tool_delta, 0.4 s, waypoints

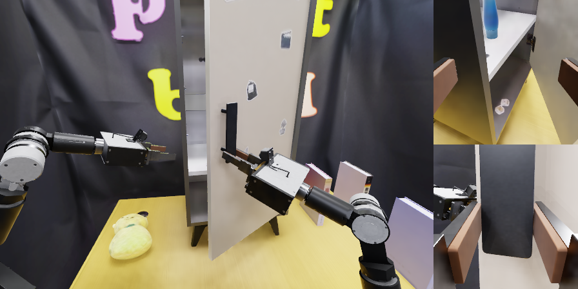R 36 182 454, -80 -26 54, 56 0 83, 30. L -147 218 555, 79 30 54, 56 0 -83, 65. Base. Camera 655, 0 33 94, 100 0 0

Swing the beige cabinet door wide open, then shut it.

R494505523492500498489 L498492485493500502501 B500500500
